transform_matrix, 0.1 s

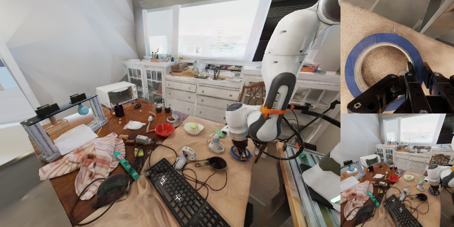R 274 -69 31, -34 -13 -93, -34 94 0, 17. Camera 375 545 599, 46 -73 -50, -85 -53 0
matrix: -0.877 -0.338 -0.340 0.274 -0.314 0.941 -0.125 -0.069 0.363 -0.003 -0.932 0.031; gripper: 0.017

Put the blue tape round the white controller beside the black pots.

matrix: -0.871 -0.378 -0.314 0.289 -0.350 0.926 -0.145 -0.086 0.345 -0.016 -0.938 0.100; gripper: 0.000
